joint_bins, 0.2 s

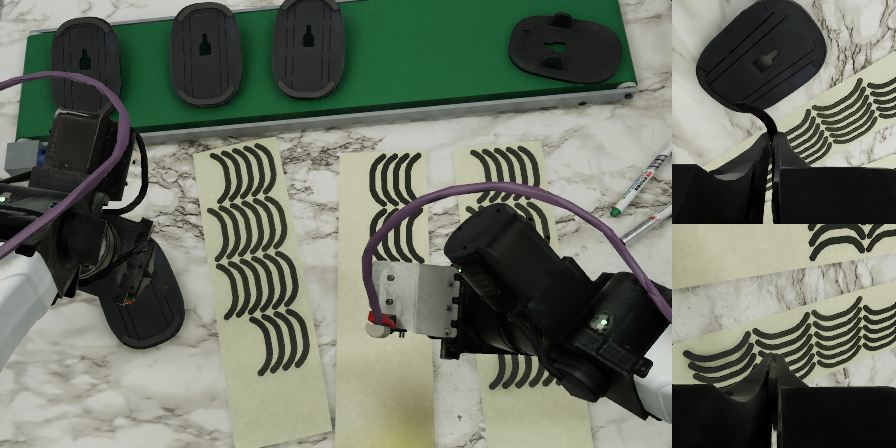R joints 50 82 52 -27 -1 -41, 233 -60 90, 34 44 -83, 94 -8 34, 0. L joints -9 76 57 -58 -16 -82, 258 283 107, 25 26 -93, 94 -29 17, 5. Camera 4 0 852, 38 10 -92, 4 -99 -9

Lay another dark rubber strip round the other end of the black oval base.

110 127 131 122 118 135 0 138 127 128 130 134 119 0
